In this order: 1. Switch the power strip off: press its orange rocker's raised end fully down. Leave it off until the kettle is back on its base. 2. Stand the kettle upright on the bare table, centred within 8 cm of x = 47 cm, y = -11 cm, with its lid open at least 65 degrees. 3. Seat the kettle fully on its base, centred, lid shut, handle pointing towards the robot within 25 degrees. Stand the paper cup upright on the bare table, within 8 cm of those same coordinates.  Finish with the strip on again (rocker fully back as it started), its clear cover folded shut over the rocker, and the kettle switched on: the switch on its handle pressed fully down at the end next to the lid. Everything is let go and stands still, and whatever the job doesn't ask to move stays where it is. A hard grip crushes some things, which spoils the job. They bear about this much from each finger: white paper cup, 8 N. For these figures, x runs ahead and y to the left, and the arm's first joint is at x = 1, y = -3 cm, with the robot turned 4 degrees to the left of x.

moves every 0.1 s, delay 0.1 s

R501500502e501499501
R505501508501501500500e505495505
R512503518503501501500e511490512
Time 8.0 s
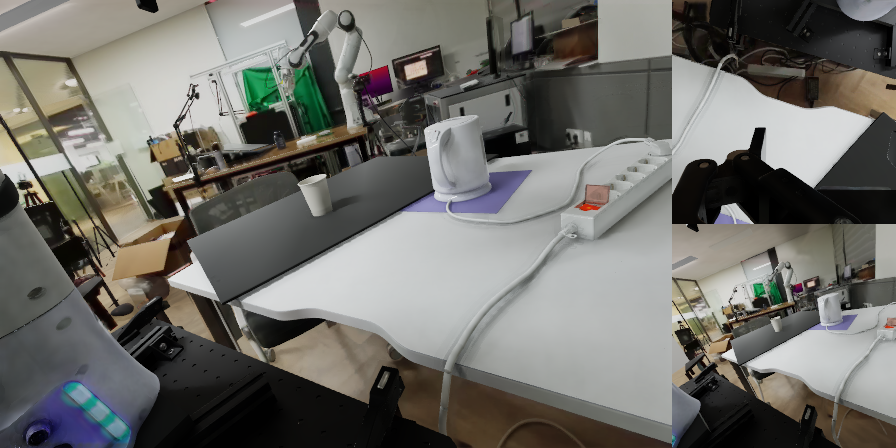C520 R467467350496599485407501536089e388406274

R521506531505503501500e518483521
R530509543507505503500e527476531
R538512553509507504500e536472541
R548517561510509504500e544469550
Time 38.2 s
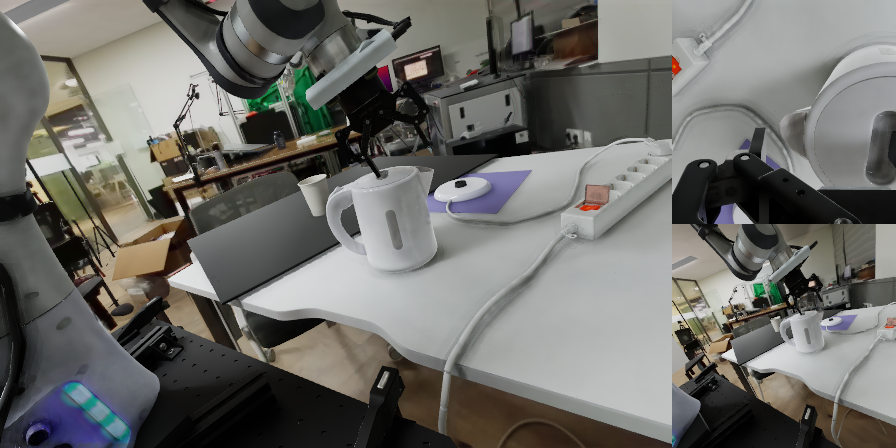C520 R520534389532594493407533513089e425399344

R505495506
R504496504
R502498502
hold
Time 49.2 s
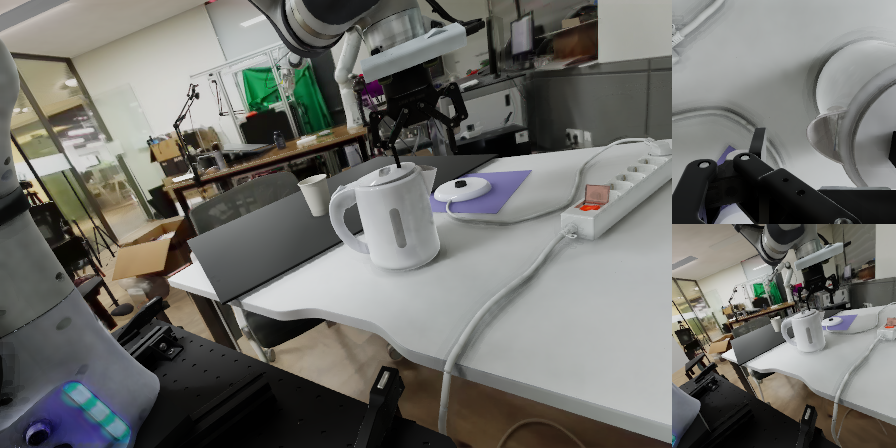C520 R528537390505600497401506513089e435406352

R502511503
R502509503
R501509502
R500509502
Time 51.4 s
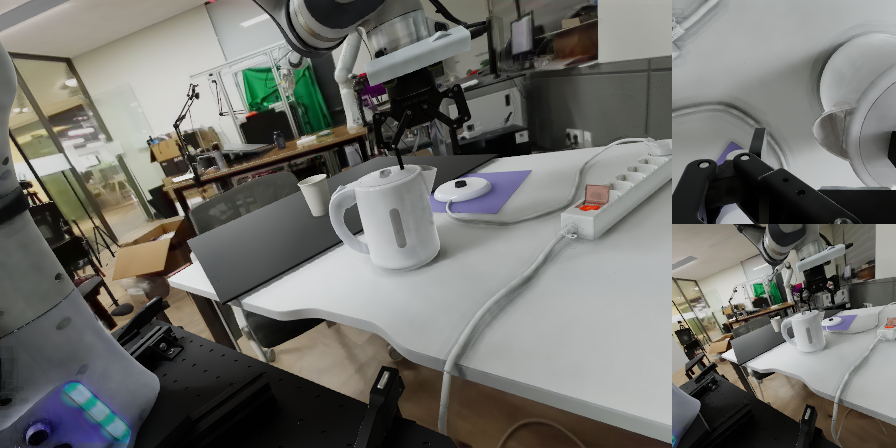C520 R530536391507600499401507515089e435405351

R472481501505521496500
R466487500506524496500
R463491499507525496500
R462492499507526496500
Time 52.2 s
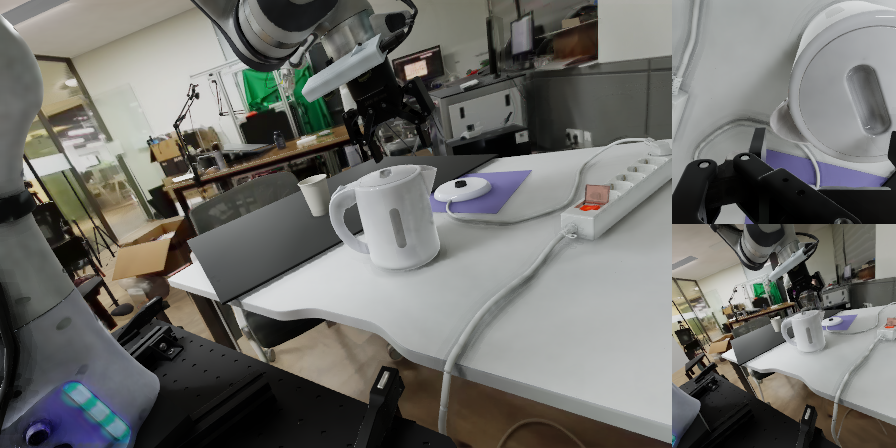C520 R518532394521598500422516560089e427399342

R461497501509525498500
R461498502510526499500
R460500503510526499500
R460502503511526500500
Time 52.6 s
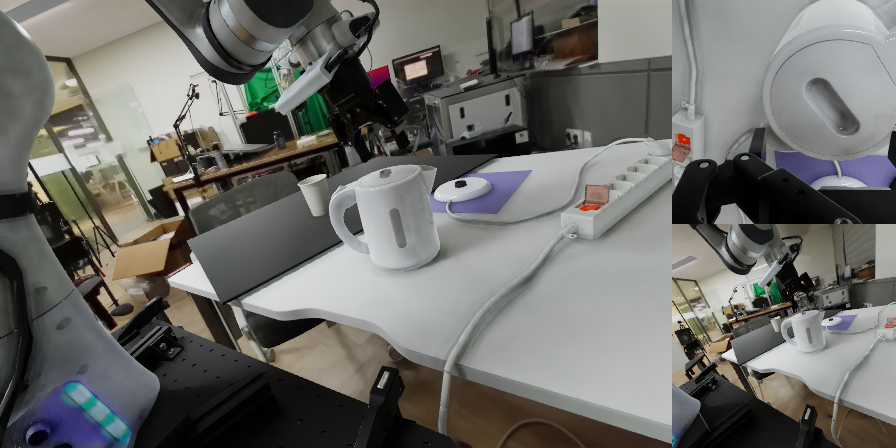C520 R511530394529596499441519578089e426396333

R460502503511526500500
R462501502511526500500
R465499501509526499500
R468498499508527498500
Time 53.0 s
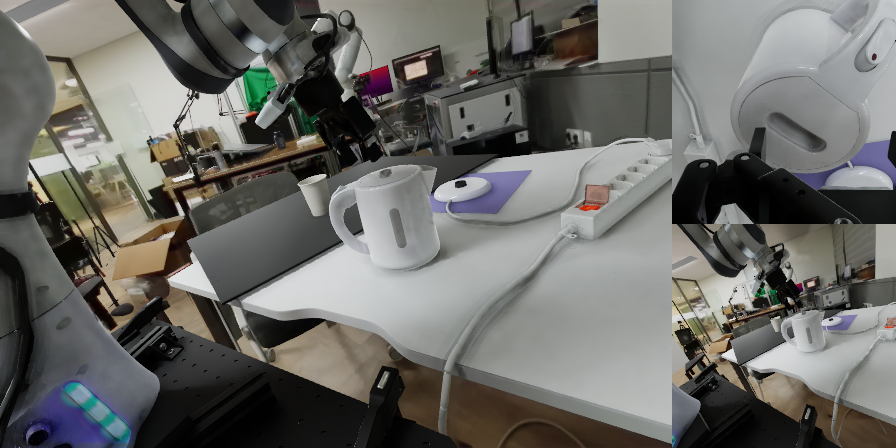C520 R503531396532595501460513591089e430395325

R470497498506527498500
R471496496506527497500
R472496495505527496500
R474496494505525496500
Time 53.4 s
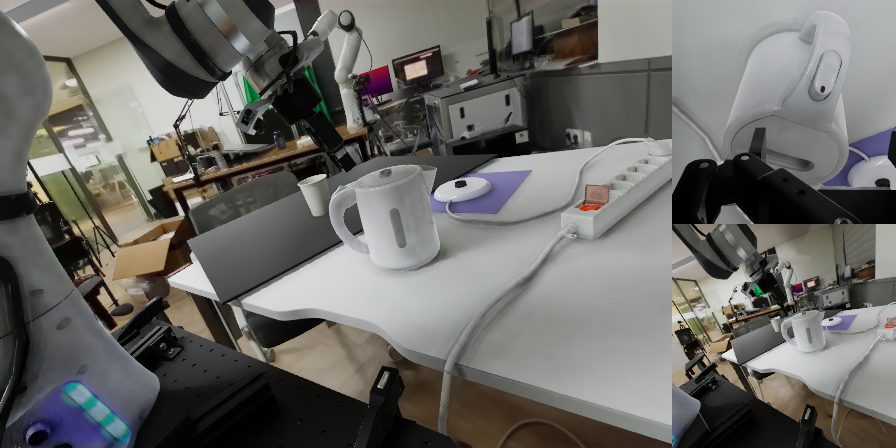C520 R494531398536593498488507599089e430394322

R481495493504519497500
R484495492503517497500
R487495491503516498500
R487495491503515498500
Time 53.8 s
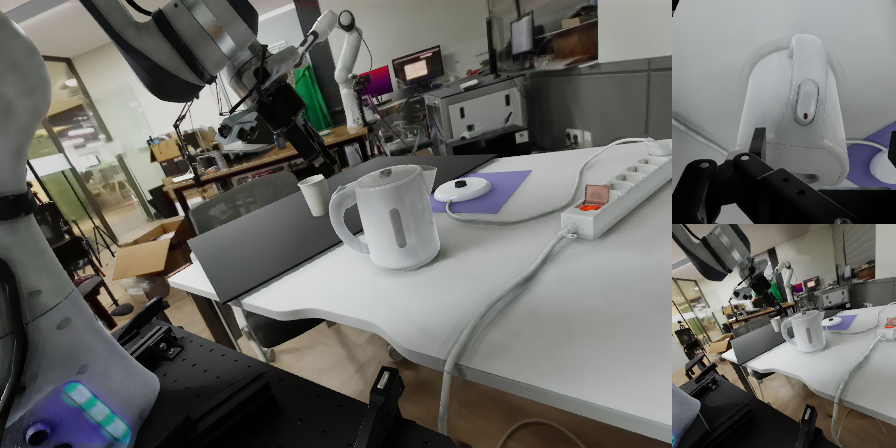C520 R489531399538592495505503600089e429394321

R488495491502513498500
R492499491501509498500
R495501490501507499500
R499504489500505499500
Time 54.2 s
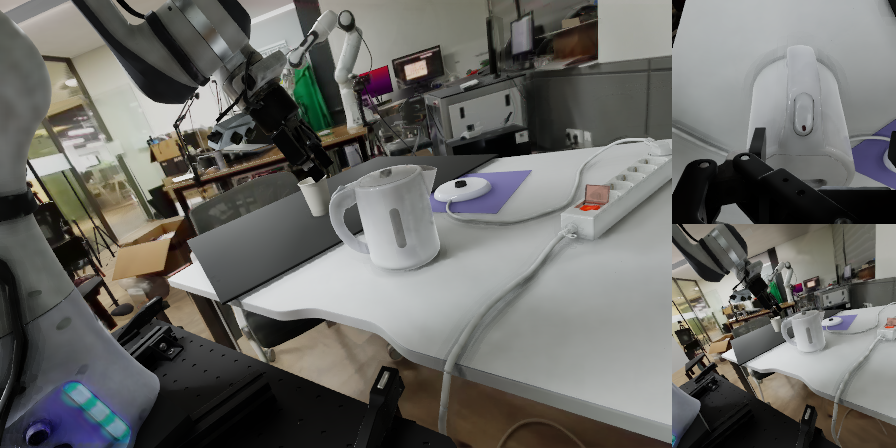C520 R486531400539592494516500599089e428394322

R501504490500504499500
R501503491500503499500
R501502493
R500501494
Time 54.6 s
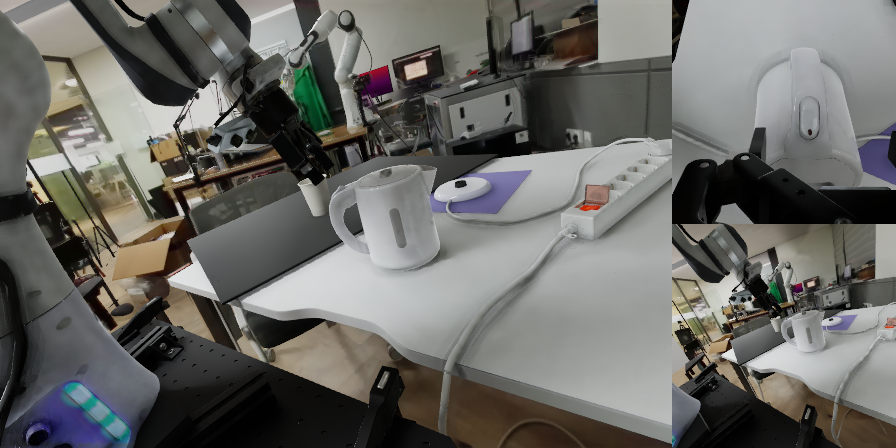C520 R486532398539592492519500598089e428394322

R500501494
R500500494
R500500495
R499500496
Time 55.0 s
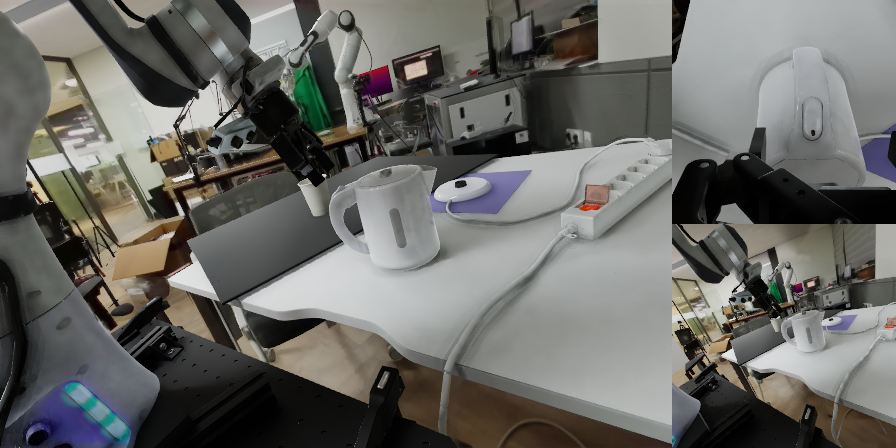C520 R486533398540591492519500598089e428394322

R499499498
R499498499
R499498499
R499498499
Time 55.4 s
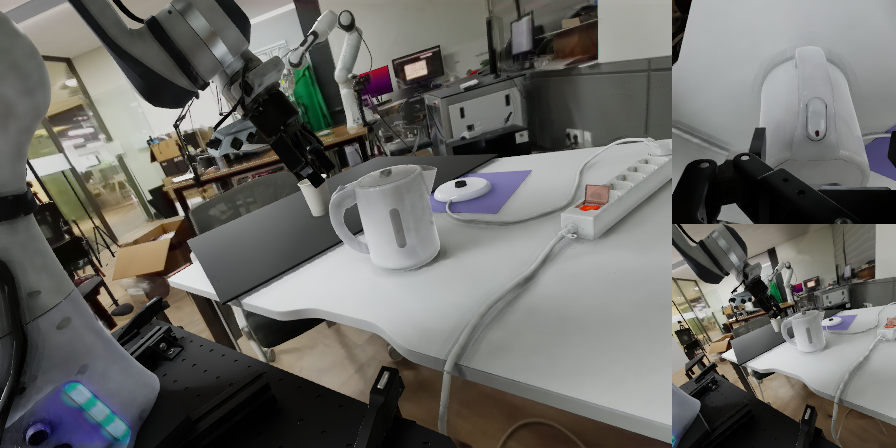C520 R486533397540591492520500598089e428394322

hold
hold
hold
hold
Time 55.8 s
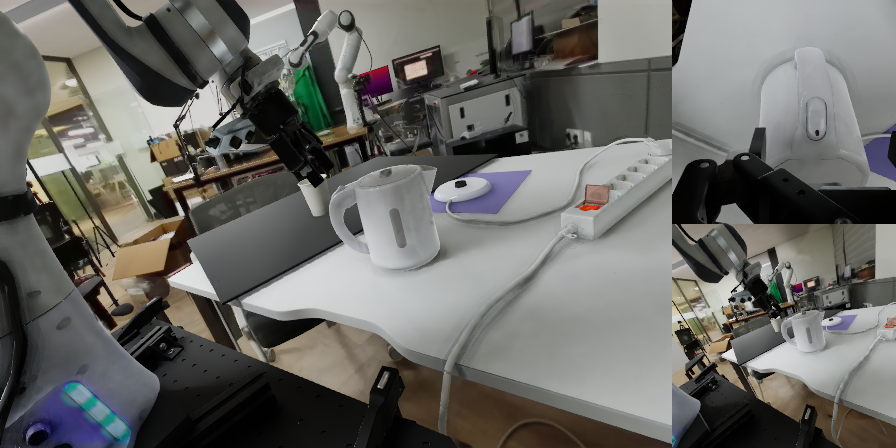C520 R486533397539592493520499598089e429394321

hold
hold
R502503499499500499466
R503506499499500499466
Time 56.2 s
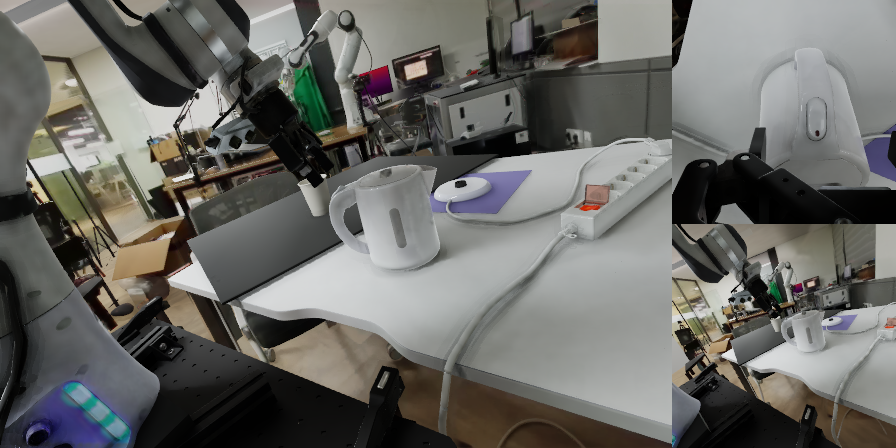C520 R486533397539592493520499598087e429394321

R507515498499499499470
R511523498499499499480
R514528499499499499491
R515529500
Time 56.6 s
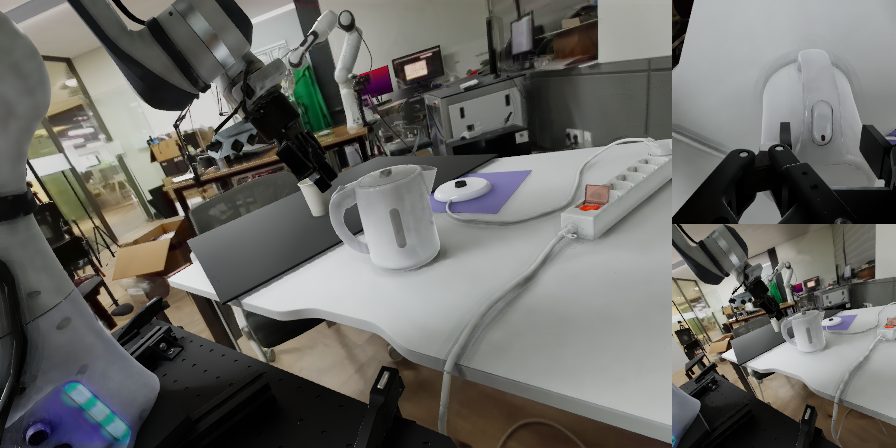C520 R487536396539592493520499598055e428394325

R514527501
R511521503
R510518504
R510515506
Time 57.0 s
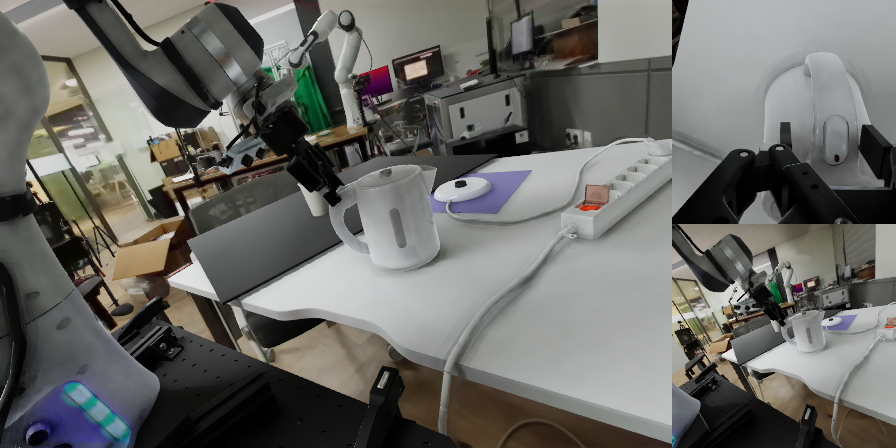C520 R489541394540592492519500598055e426396332

R511513506
R511513506
R510512506
R509512506
